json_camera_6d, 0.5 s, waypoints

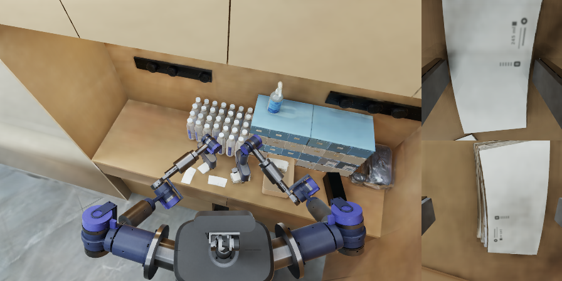R 181 211 1517, 2 54 84, -21 -82 53, 88. L -20 156 1612, 2 54 84, 58 68 -45, 61. Camera 1462, -2 -54 -84
{"right": {"position": [0.181, 0.211, 1.517], "rotation": [-0.977, 0.188, -0.097, -0.211, -0.821, 0.531], "gripper": 0.088}, "left": {"position": [-0.020, 0.156, 1.612], "rotation": [0.818, -0.493, 0.298, 0.576, 0.683, -0.449], "gripper": 0.061}}

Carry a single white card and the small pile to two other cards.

{"right": {"position": [0.181, 0.211, 1.517], "rotation": [-0.977, 0.188, -0.097, -0.211, -0.821, 0.531], "gripper": 0.088}, "left": {"position": [-0.019, 0.158, 1.615], "rotation": [0.819, -0.492, 0.296, 0.574, 0.685, -0.450], "gripper": 0.078}}
